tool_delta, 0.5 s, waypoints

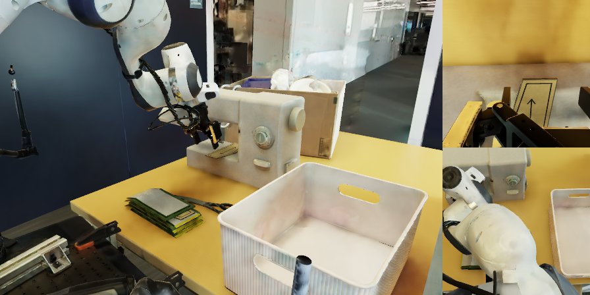R -48 361 1049, 24 93 28, -77 1 63, 75. Camera 493, 0 33 94, 100 0 0

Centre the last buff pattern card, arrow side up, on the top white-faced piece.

R490500555499494499499
